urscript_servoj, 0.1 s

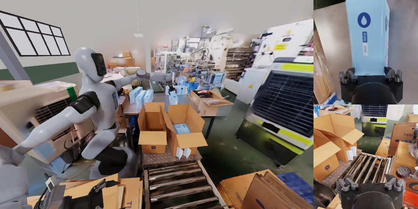R joints -123 37 107 93 38 -23 -78, 305 -568 180, 70 39 -60, 50 -87 1, 90. L joints 137 54 -76 -28 -22 -12 60, 727 559 147, 33 21 -92, -94 7 -32, 80. Camera 440 -743 682, 3 88 -47, 100 -3 0
servoj([-2.1546, 0.6424, 1.8683, 1.6170, 0.6687, -0.4043, -1.3577]) # right
rq_move(0) # right
servoj([2.3985, 0.9394, -1.3288, -0.4801, -0.3773, -0.2124, 1.0416]) # left
rq_move(28) # left

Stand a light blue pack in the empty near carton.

servoj([2.2561, 0.8815, -1.3156, -0.6094, -0.3506, -0.1781, 1.0859]) # left
rq_move(140) # left
